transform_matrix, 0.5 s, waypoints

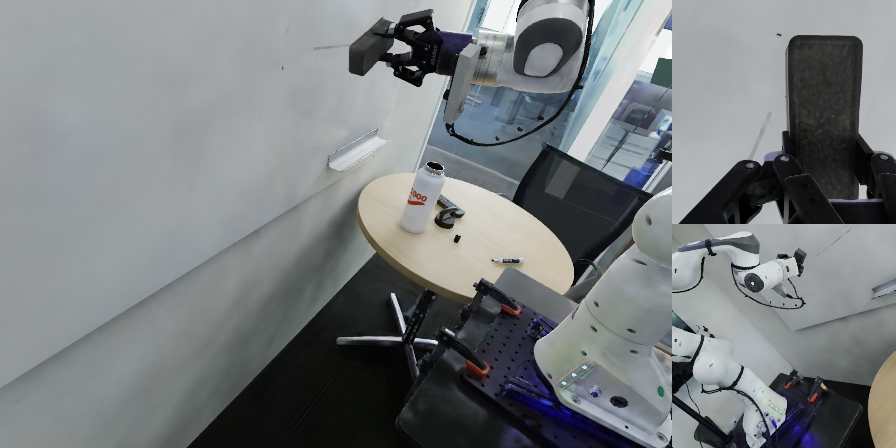R 569 -4 570, 92 37 -12, -4 40 92, 42. Camera 165 678 685, 42 -71 -56, -77 -61 19
matrix: -0.388 -0.043 0.921 0.569 0.839 0.398 0.372 -0.004 -0.382 0.916 -0.119 0.570; gripper: 0.042

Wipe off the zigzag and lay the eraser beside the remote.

matrix: -0.313 0.289 0.905 0.571 0.950 0.112 0.292 -0.121 -0.017 0.951 -0.309 0.495; gripper: 0.003
